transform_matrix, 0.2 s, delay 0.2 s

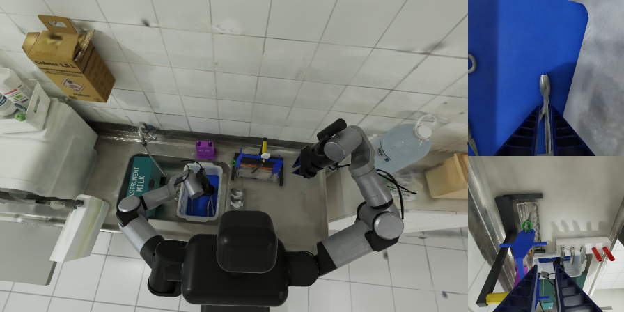R 355 -236 425, 1 23 -97, -100 9 1, 24. L 325 142 43, 8 -20 -98, 12 -97 21, 17. Camera 53 12 1326, 37 0 -93, 2 -100 1
right matrix: -0.093 -0.996 0.008 0.355 -0.968 0.092 0.233 -0.236 -0.232 0.014 -0.973 0.425; gripper: 0.024
left matrix: 0.990 0.115 0.079 0.325 0.129 -0.971 -0.199 0.142 0.054 0.207 -0.977 0.043; gripper: 0.017

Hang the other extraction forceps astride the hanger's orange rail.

right matrix: -0.092 -0.996 0.008 0.355 -0.968 0.092 0.233 -0.236 -0.232 0.013 -0.973 0.425
left matrix: 0.990 0.113 0.080 0.326 0.127 -0.972 -0.198 0.141 0.056 0.206 -0.977 0.038; gripper: 0.016
